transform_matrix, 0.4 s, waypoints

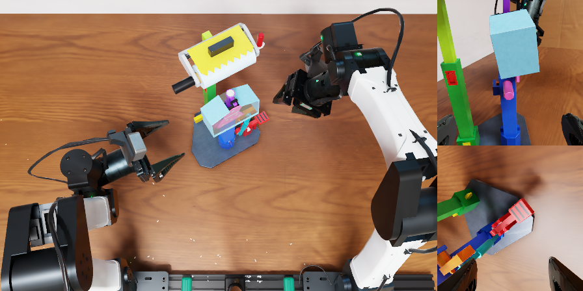R 398 -116 151, 12 48 -87, -22 -84 -50, 50. L 291 137 195, 44 -90 1, -90 -44 -4, 74. Camera 29 36 909, 33 0 -94, 0 -100 0
right matrix: 0.968 -0.220 0.124 0.398 -0.253 -0.837 0.485 -0.116 -0.003 -0.500 -0.866 0.151; gripper: 0.050
left matrix: -0.044 -0.896 0.442 0.291 -0.006 -0.442 -0.897 0.137 0.999 -0.042 0.014 0.195; gripper: 0.074

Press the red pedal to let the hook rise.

done
